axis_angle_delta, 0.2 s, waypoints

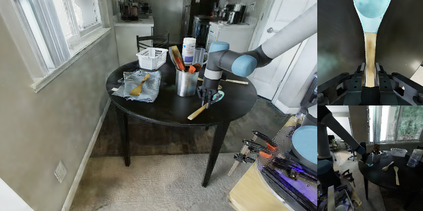R 445 60 42, 0 0 -100, -99 -12 0, 17. Camera 93 678 486, 63 -53 -57, -63 -77 2

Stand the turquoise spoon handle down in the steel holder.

position: 0.1 -0.1 -0.4; rotation: 0.00 0.00 -1.00 9.3; gripper: 0.0
